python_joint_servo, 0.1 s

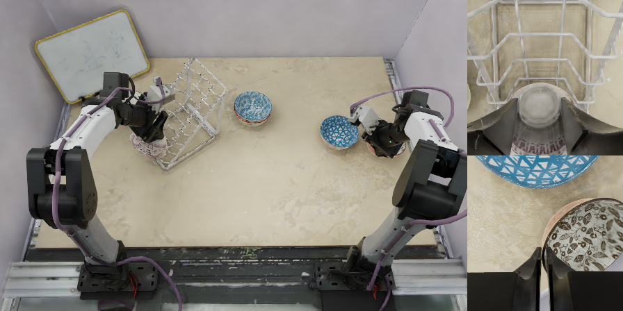R joints -21 101 69 -43 -16 -74, 347 -421 64, 32 16 -93, 80 -58 17, 4. L joints -2 98 71 -32 29 41, 398 231 106, 41 -50 -76, -77 -63 -1, 48. Camera -165 15 963, 48 -1 -87, 0 -100 1
right.servo_j([-0.373, 1.770, 1.212, -0.754, -0.272, -1.296])
right.gripper.move(0.004)
left.servo_j([-0.033, 1.712, 1.232, -0.557, 0.501, 0.714])
left.gripper.move(0.048)

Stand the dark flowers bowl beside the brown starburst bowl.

right.servo_j([-0.371, 1.734, 1.257, -0.777, -0.267, -1.302])
right.gripper.move(0.000)
left.gripper.move(0.005)
